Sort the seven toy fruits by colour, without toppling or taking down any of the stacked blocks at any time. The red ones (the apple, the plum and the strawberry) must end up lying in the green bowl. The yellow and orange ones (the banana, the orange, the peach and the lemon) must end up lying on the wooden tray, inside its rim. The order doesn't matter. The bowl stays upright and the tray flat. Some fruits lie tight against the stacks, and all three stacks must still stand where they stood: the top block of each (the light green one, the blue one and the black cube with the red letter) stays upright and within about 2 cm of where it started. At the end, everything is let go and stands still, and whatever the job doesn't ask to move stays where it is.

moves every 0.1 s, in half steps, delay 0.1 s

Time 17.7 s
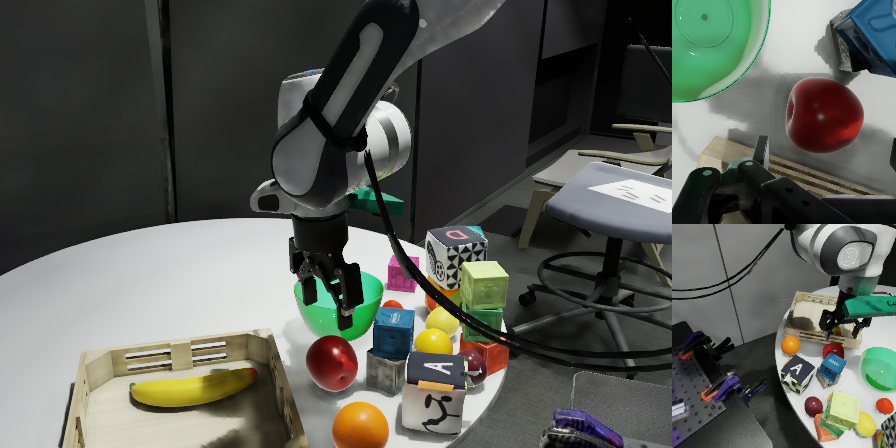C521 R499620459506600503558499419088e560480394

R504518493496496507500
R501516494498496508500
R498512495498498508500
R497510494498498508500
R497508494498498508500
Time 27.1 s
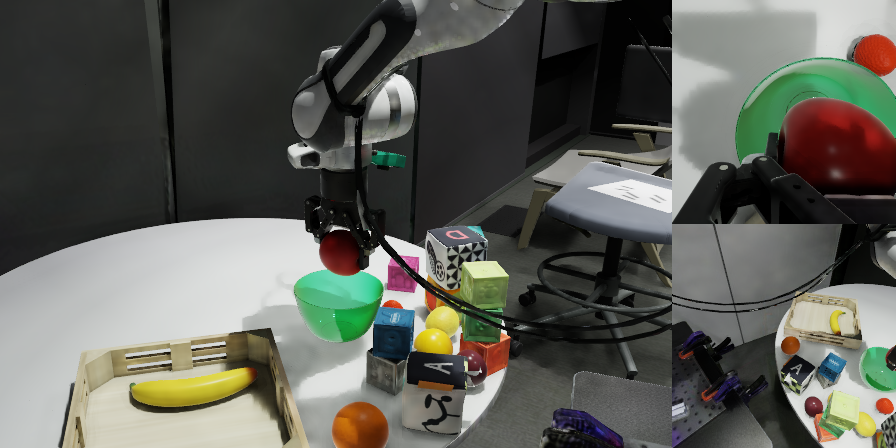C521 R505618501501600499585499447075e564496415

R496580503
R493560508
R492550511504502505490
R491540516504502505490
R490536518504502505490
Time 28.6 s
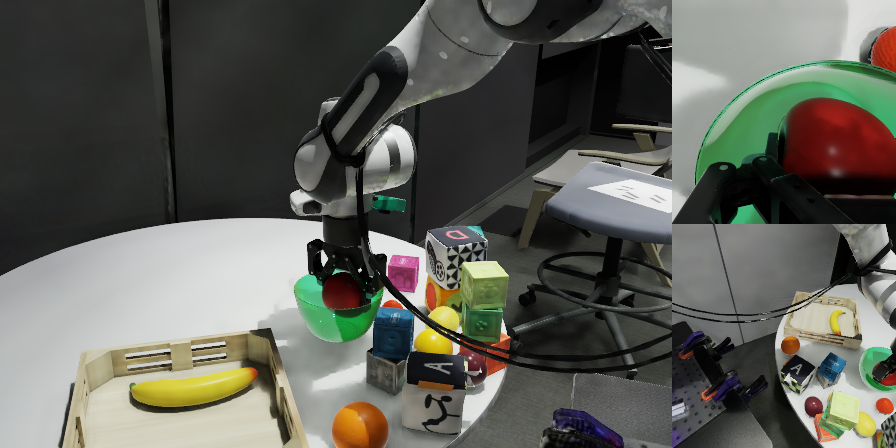C521 R506636499501600498585498447075e561505419

R492512514505500503490
R492512514505500503514
R493510512504500502511
R495508509504500502511
R497504505502500501505
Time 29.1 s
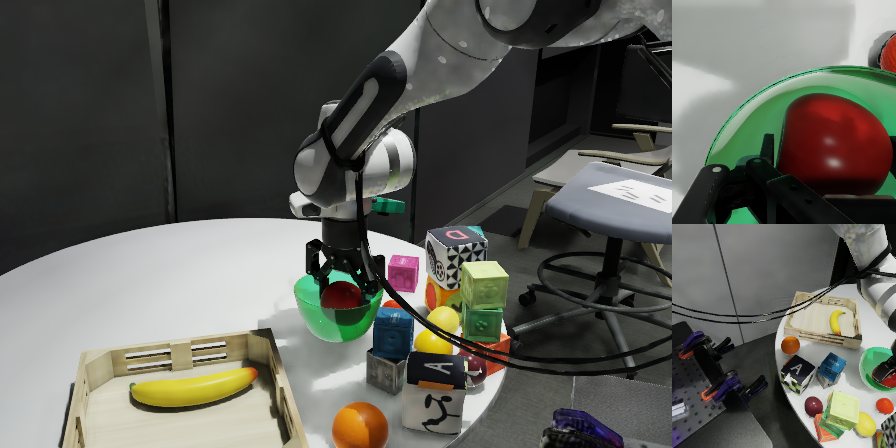C521 R505637501500600500585500447083e561506420

hold
hold
hold
hold
hold
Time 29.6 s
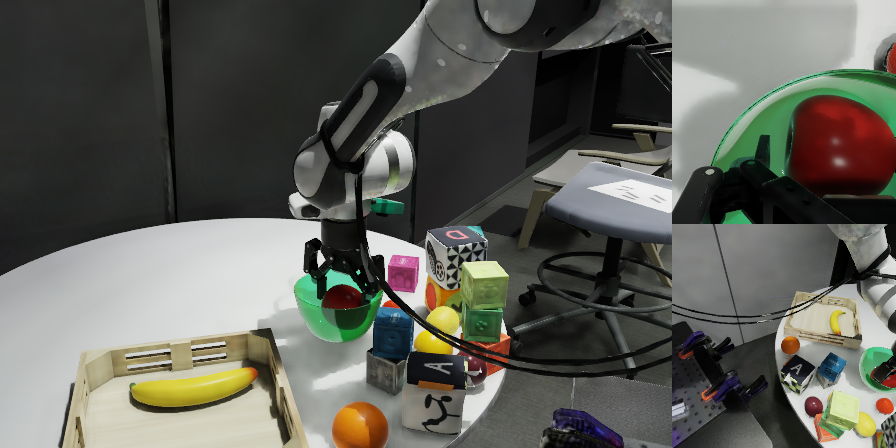C521 R504638501500600500585500447086e561506420

R501472498
R501444498
R510416494499496497500
R522396485499490493500
R544398469501478485500
R563410455504466477500
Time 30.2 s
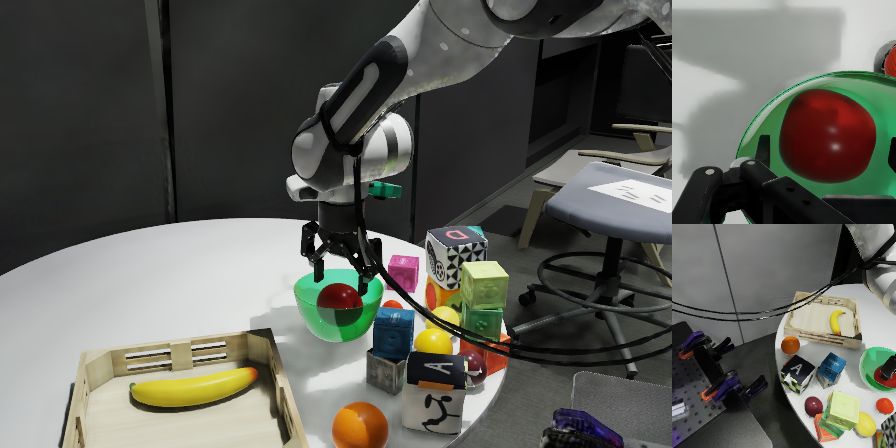C521 R503629504500600502585502448086e562502418

R580422441503458470500
R587426432502454467500
R588428430500452466495
R589428432499452465495
R590438440498454467495
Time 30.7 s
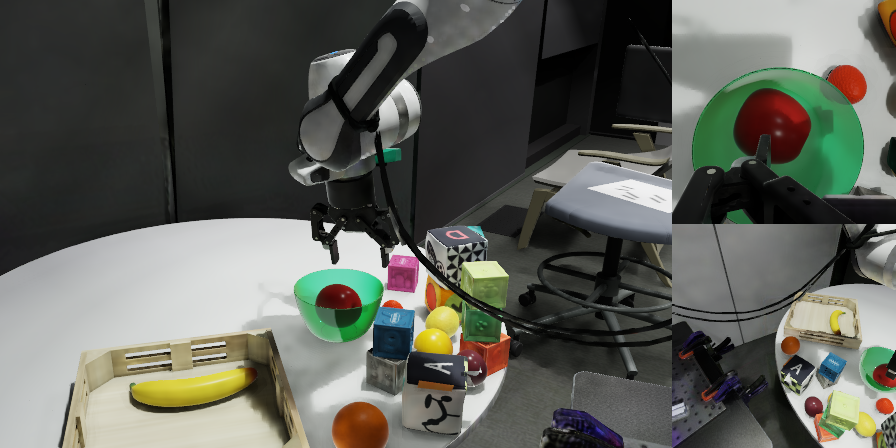C521 R513617500515599509594489469083e564491411

R590448449496454466500
R597478452497462471500
R603504454499468477500
R603520454499472481500
R588532459500478488500
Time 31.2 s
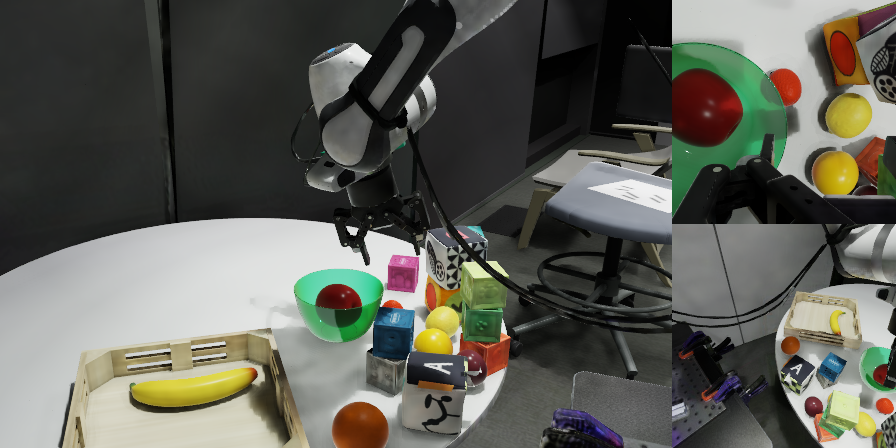C521 R527613495529594515595472490080e566484406

R572534464501482494500
R557530470500486496500
R547522473499490497500
R535518478501492498500
R526514485500494500500
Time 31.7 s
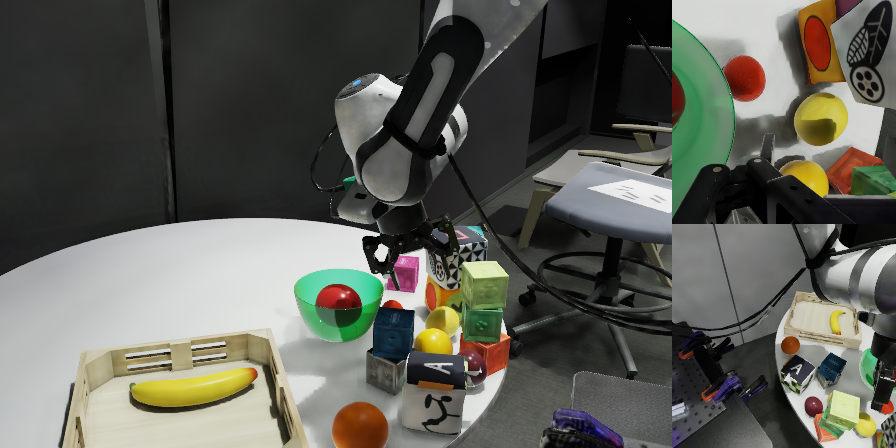C521 R538621492532593518595468497080e567483406

R521514486
R517514489
R516516491
R518518492
R518518492
